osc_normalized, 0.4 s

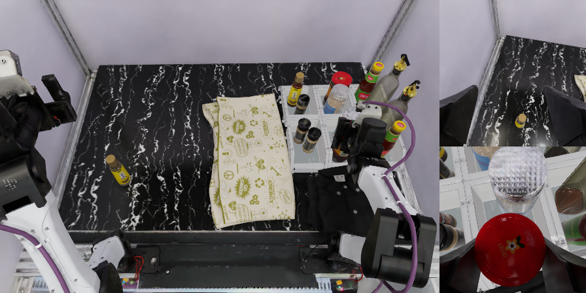R 347 -376 117, 84 -17 -51, -20 -98 1, 66. L 230 380 462, 96 21 -20, 22 -98 1, 86. Camera -177 6 953, 51 2 -86, 0 -100 -2

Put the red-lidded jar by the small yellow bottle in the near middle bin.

[0.002, -0.001, -0.062, 0.000, 0.000, 0.000, 0.41, 0.000, 0.000, 0.000, 0.000, 0.000, 0.000, -1.00]
